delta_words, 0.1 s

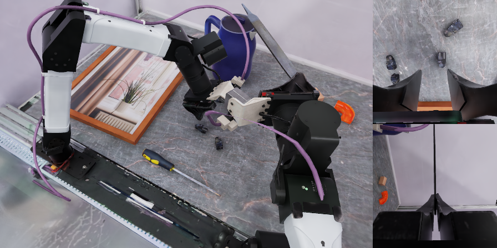R 216 387 419, 1 -1 100, 1 -100 -1, 4. L 54 638 554, 43 89 -16, -51 9 -86, 48. Camera 716, 0 78 62, 100 0 0

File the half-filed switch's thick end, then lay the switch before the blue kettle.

R close 4 L left 9 down 15 near 5 tipnear 1 ccw 1 tipleft 6 open 1
